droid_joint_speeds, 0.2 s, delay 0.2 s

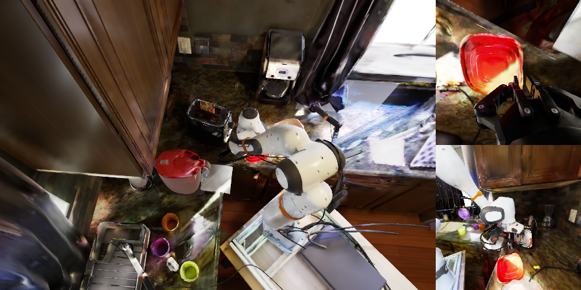R joints -7 -9 -9 -155 -2 148 6, 393 -112 43, 1 0 -100, 35 94 0, 25. Camera -40 417 1392, 35 -29 -89, -63 -77 0

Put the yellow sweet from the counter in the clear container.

[-0.10, 0.59, -0.21, 0.72, 0.23, -0.15, -0.63, 0.64]
